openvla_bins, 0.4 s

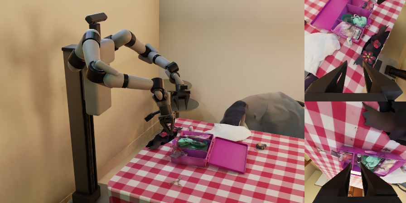R 89 148 1687, 22 97 11, 22 -16 96, 25. L 171 35 1948, 7 94 -34, -99 3 -10, 42. Camera 837, 0 -94 -34

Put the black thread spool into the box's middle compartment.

done
